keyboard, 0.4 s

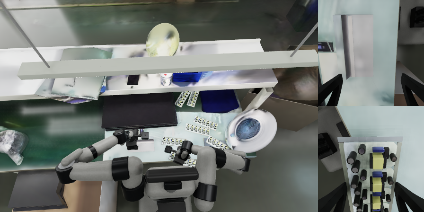R 127 1275 328, -11 99 2, 35 2 94, 62. L -149 1154 395, 24 97 -2, 4 -3 -100, 80. Camera 1323, 0 87 50, 100 0 0

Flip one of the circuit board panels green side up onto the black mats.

R> a9 r42 w9 i2 q4 j16 x4 L> d11 r2 w16 i1 l15 x1
